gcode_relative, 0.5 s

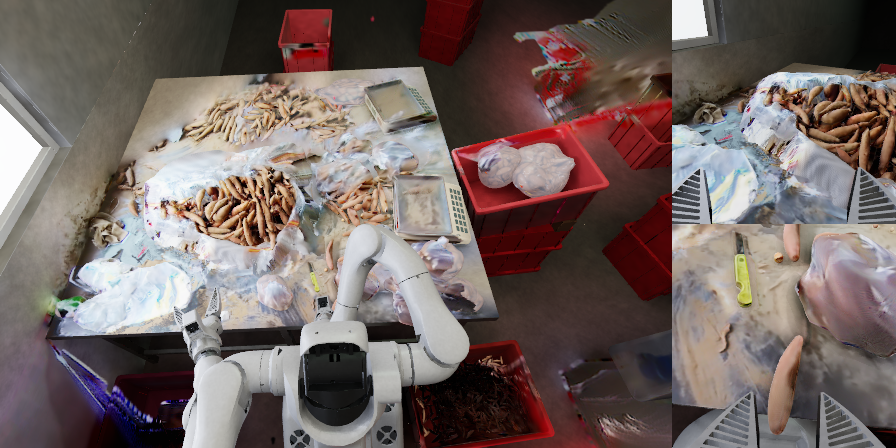R 282 16 86, 47 -8 -88, 9 -99 13, 51. L 273 439 325, 84 40 -37, 44 -90 0, 119. Camera -169 -12 1364, 56 0 -83, -4 -100 -3

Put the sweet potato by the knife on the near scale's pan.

T1 G91 G1 X27.0 Y-5.2 Z-47.6 A-0.3 B-0.2 C3.1 S51.0
